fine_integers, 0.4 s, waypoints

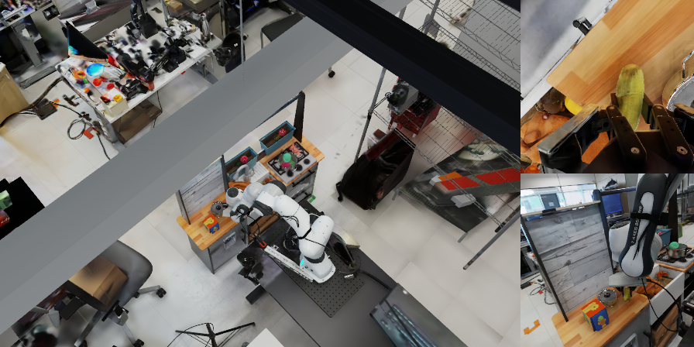R 625 105 196, 15 -7 -99, 68 73 5, 33. Camera -612 942 3153, 39 -34 -86, -64 -76 1
62524,10529,19573,10927,27715,-180,3300

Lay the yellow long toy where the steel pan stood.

62420,10722,18248,11221,27745,-220,4
